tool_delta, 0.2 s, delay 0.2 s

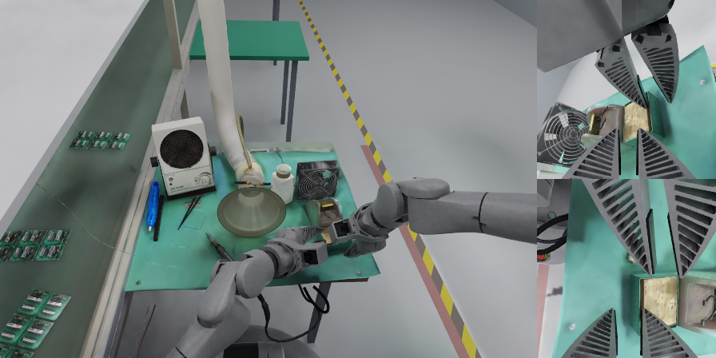R 232 776 573, -9 93 36, -24 -37 90, 30. L 157 741 577, 58 47 66, 18 72 -67, 20. Camera 816, 2 68 73, 100 -3 0

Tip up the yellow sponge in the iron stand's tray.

R501500505500500500501 L500500500500500500501
